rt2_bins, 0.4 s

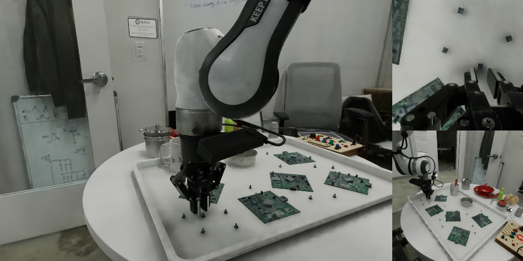R 501 281 27, 0 -1 -100, -16 99 -1, 17. Camera 129 497 305, 84 -47 -25, -49 -87 -2

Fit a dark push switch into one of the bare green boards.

0 128 128 128 128 128 128 204
